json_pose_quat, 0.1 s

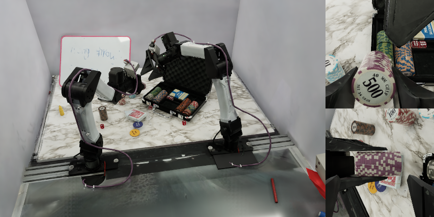R 390 22 187, 13 87 -48, 50 -47 -72, 84. L 369 63 144, 73 -66 -16, -67 -74 1, 40. Camera -797 143 928, 77 -13 -63, -17 -99 0
{"right": {"position": [0.390, 0.022, 0.187], "rotation": [0.476, -0.838, -0.192, -0.188], "gripper": 0.084}, "left": {"position": [0.369, 0.063, 0.144], "rotation": [0.235, 0.713, -0.272, 0.603], "gripper": 0.040}}

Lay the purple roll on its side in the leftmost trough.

{"right": {"position": [0.391, 0.022, 0.185], "rotation": [0.474, -0.839, -0.192, -0.187], "gripper": 0.086}, "left": {"position": [0.367, 0.064, 0.144], "rotation": [0.234, 0.714, -0.272, 0.601], "gripper": 0.000}}
